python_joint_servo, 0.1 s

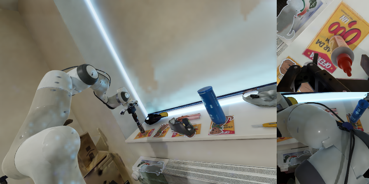R joints 29 36 4 -93 -4 129 71, 579 371 111, -1 -1 -100, 60 80 -2, 76. Camera 44 -459 400, 64 77 -4, 67 -59 -45
arm.servo_j([0.508, 0.636, 0.075, -1.627, -0.070, 2.252, 1.239])
arm.gripper.move(0.076)

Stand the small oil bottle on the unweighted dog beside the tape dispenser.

arm.servo_j([0.512, 0.667, 0.073, -1.625, -0.075, 2.299, 1.236])
